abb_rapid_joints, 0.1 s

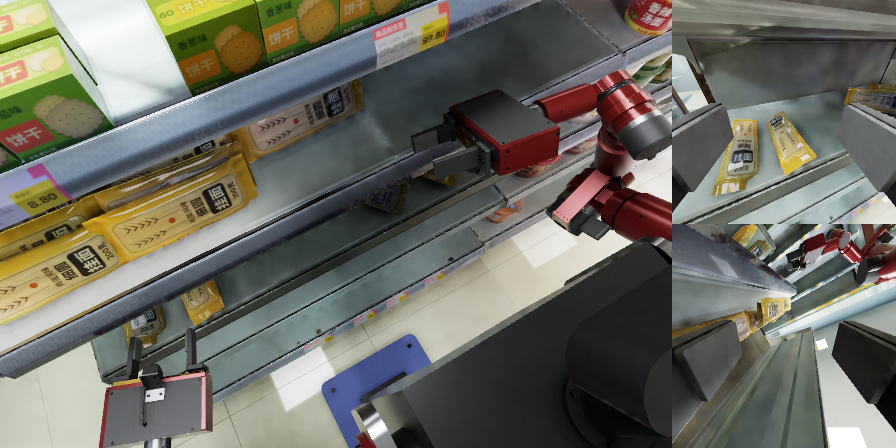R joints 145 -84 59 117 68 -67 27, 332 -88 687, 18 97 -14, -86 22 46, 69. L joints 107 26 -48 -115 95 39 -134, 329 398 482, 94 -33 -10, -33 -94 -4, 78. Camera 103 194 1173, 37 -20 -91, -48 -88 0
T_ROB_R: MoveAbsJ [145.4,-84.2,58.6,117.3,68.2,-66.8,27.4], vmax, fine, tool0;
T_ROB_R: g_MoveTo 69.4;
T_ROB_L: MoveAbsJ [107.5,26.5,-48.1,-115.4,94.5,39.5,-134.2], vmax, fine, tool0;
T_ROB_L: g_MoveTo 78.0;

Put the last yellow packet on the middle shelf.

T_ROB_R: MoveAbsJ [147.8,-84.6,56.5,107.5,65.5,-61.5,25.0], vmax, fine, tool0;
T_ROB_R: g_MoveTo 70.1;
T_ROB_L: g_MoveTo 77.9;
